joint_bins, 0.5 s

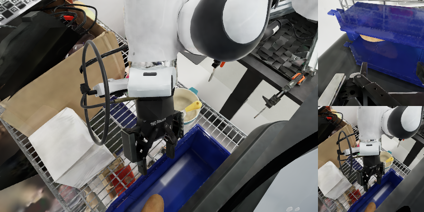R joints -27 63 38 -74 14 151 -116, 843 65 182, 43 54 -73, -89 11 -44, 75. Camera 893 129 611, -30 -34 -89, -76 65 0

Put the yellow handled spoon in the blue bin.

105 114 134 96 120 123 95 218
